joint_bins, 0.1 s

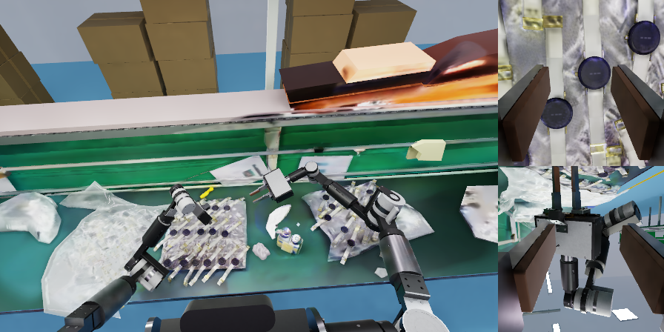R joints -14 75 12 -47 145 75 92, 588 -90 233, -24 91 -34, -97 -26 -1, 36. L joints -135 -100 131 -90 -33 112 -8, 566 140 109, 10 -26 -96, -77 -63 9, 34. Camera -58 -39 1146, 68 -3 -73, -7 -100 -2

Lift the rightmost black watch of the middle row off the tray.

128 128 128 128 128 128 128 124 122 119 135 148 129 121 126 118
